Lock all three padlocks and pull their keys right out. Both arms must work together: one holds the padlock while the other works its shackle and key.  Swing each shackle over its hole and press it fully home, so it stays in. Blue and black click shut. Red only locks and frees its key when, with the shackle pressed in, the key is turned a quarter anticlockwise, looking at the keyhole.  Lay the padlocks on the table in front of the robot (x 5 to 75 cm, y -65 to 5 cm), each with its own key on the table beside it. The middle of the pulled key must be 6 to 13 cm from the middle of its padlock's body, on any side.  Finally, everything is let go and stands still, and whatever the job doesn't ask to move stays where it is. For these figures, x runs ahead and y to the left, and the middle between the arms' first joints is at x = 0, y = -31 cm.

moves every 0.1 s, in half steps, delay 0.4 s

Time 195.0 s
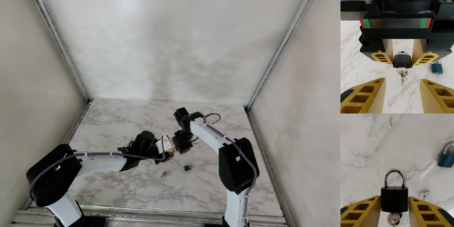C546 R513682361479598505541513410032 L505675357575552541541513410039

R491482488
R491480488
R496480492
R498480494
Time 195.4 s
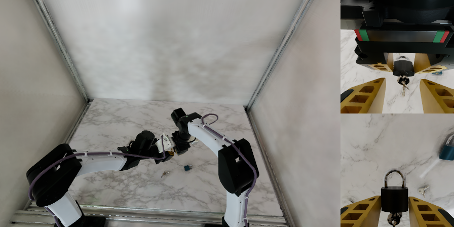C546 R510681360479598505542514410032 L505675357575552541542512410039

R498480494
R498480494
R498480496
R498484496
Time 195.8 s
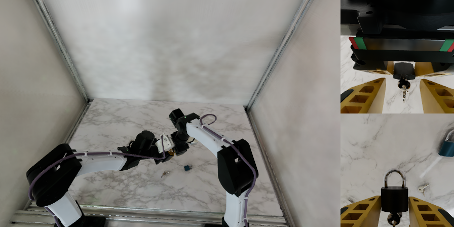C546 R509680359480598505542513410032 L505675357575553541542511410039

R498490496
R500498496
hold
hold
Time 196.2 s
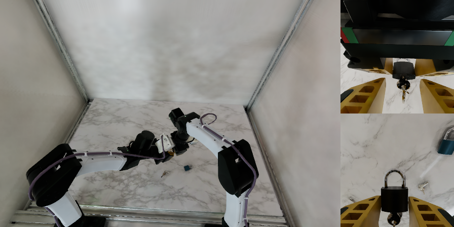C546 R508679359480598505541513410032 L505675357575553541541511410039

hold
hold
hold
hold
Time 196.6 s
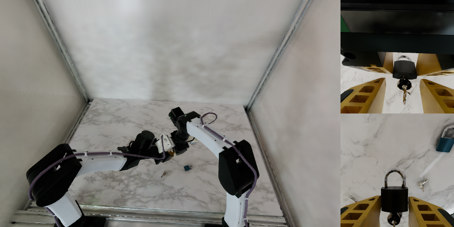C546 R508678358480598505540513409032 L505675357575553541541511410039

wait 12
L500498500500500500461
L500498502500500500461
L500498502500500500483
L500500502500500500485
L500498502500500500485
L500498502500500500485
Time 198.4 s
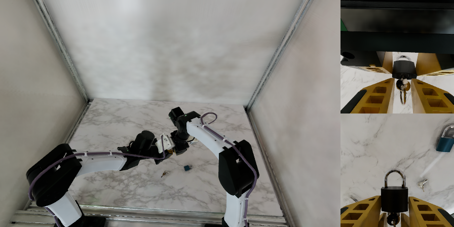C546 R508677358480598505540513409032 L505675357575552540541511410017

R506508504502502494490 L494496498498498498490
R512512507503502490490 L490492495494494496490
R519514511507502486490 L484488493496498498490
R525518513509504479490 L477484489500500500490
R531522516511504475490 L473482486506502502490
R535526516510506473490 L471480482508504506490
R541528516510506471490 L469478480504502502490
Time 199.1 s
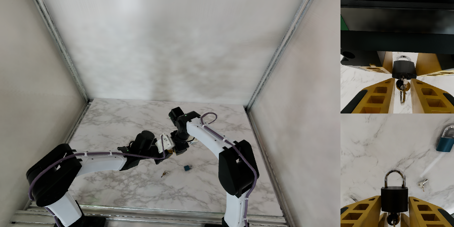C546 R508677358480598505540513409032 L505675357575552540542510410016

R541530516508506471490 L469478478498498498490
R533528510505506478490 L475486479
R526528506503506480490 L475496475498500502490
R522524505503506482490 L472504474498502504490
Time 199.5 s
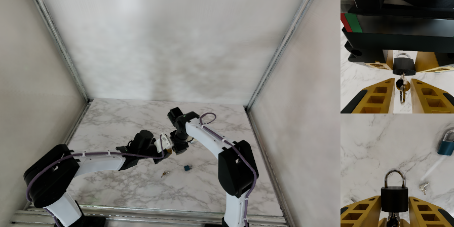C546 R509678359484598508541514410032 L503674357575552541542509410016

R522522503505504482490 L468502472498504506490
R518520501503504484490 L472502474498504506490
R516520499503502486490 L476504475498504506490
R514520499501502486490 L480510475498504506490
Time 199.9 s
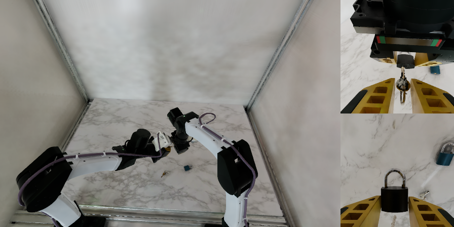C546 R512679361491599511541514410032 L502670357576550542543510410016

R512520499501502488490 L482512475498504506490
R510518497501502490490 L482512475498504506490
R508514498500502494490 L482512475498504506490
R506508500 L487508481498504506490
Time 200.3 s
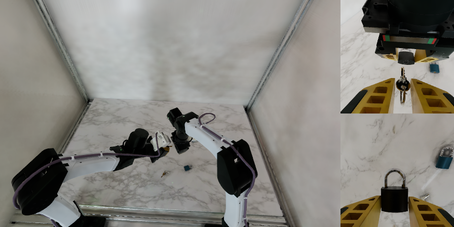C546 R513679362494599512540514410032 L501669356576550542544510411016

L493504488
L498502494
L500504496
hold
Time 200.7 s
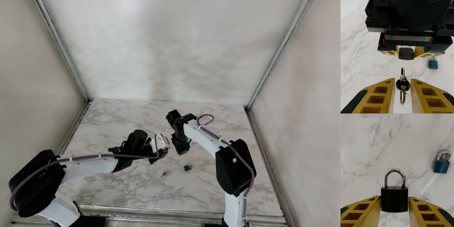C546 R514681361498599513540512409032 L499670354575551542543510410016

hold
hold
hold
R500514502501498486490 L488516493496498500506
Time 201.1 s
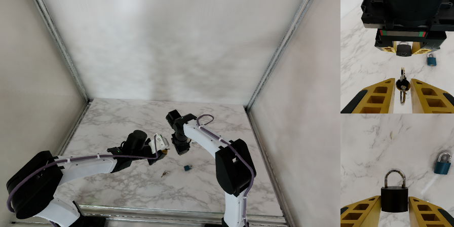C546 R514682361498599513540513409032 L498670353575553541542511410016

R500526506502496474490 L471534490490494503500
R501542510502494464490 L459554484486492503500
R499540514504494464490 L453560489486490501500
R505526518506496468490 L462550496488490499500
R513522517506496466490 L476546503490488495500
R517524519506494464490 L489548511492488492500
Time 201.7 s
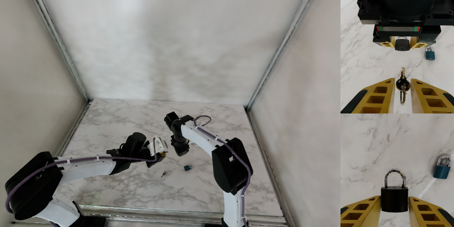C546 R515686361506599512542509410032 L495675351573556539541509409016

R517518513504496468490 L497544514494488492500
R518516507503496478490 L518548525494490494500
R518510505503498486490 L538540536498492494500
R516508507504500492490 L551534543502494492500
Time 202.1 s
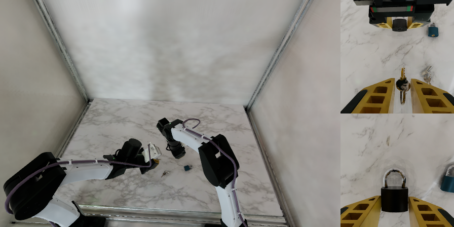C546 R514695363521597513546502411032 L488685347569562537544504410016

R516518505502500492490 L553528547504492492500
R516518505500500494490 L544526535502494494500
R514518503500498494490 L538524528502494496500
R512510503 L523524521500494498500
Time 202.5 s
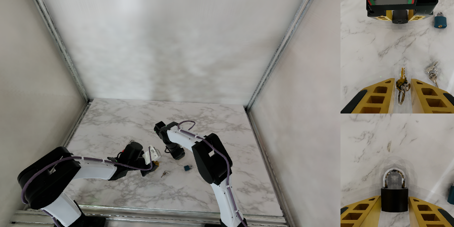C546 R515699364529595515548499412032 L488694349568564536546500411016

R510504501 L515522515498492500500
R510500501500498494521 L509522510496492502516
R512500501500498494521 L509522510496492502516
R512498499500498494518 L509520510496494502511
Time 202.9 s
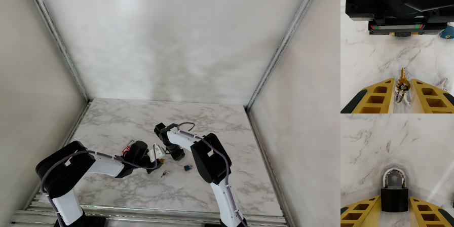C546 R516702364530594515548499412032 L494695353570561537546501411016

R512496499498498494500 L509516510496494502500
R510478499 L505488510
R508462498 L502458508
R508422498 L484420495
